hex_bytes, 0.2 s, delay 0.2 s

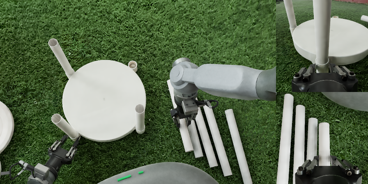R 166 1206 261, 8 95 -30, -98 1 -22, 28. L -237 1223 229, 34 53 78, 92 0 -39, 35. Camera 1248, 0 95 31, 100 0 0

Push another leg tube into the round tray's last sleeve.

71587C73B7CC66879CFFF800800800800800800FFF
